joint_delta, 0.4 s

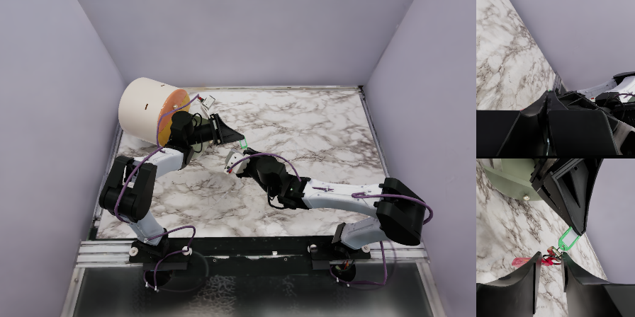R joints 61 81 44 22 25 -40, 275 10 205, 79 56 -25, 55 -46 70, 29. L joints -19 95 48 48 55 -60, 329 33 235, 28 -96 0, -47 -14 87, 2. Camera -173 44 954, 50 -1 -87, -2 -100 0

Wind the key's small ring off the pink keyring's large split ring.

R504511511483496497490 L502502498501499499498
